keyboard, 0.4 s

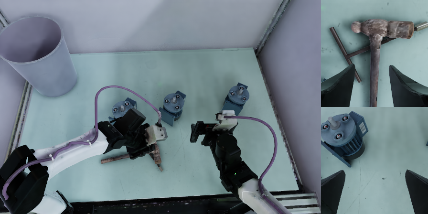R 180 778 344, -14 29 95, 98 17 10, 90. L -53 860 285, 52 84 13, 24 0 -97, 50. Camera 926, 2 88 47, 100 -2 0

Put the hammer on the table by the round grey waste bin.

L> f3 w1
